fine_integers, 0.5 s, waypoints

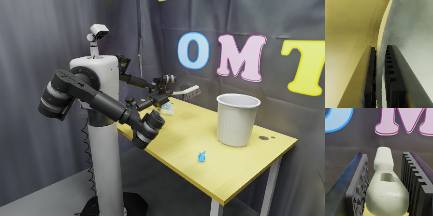R 419 148 261, 74 63 25, 65 -76 0, 22. L 319 398 45, -15 28 -95, 52 84 17, 6. Camera 504 -1153 627, -10 93 -34, 99 10 0
41913,14829,26140,-15414,-5722,-20022,2200,31858,39777,4544,-7677,-27987,-3493,572

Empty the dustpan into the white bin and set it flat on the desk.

44309,9351,28217,-15315,-4258,-21747,0,31850,39761,4543,-7677,-27987,-3493,0
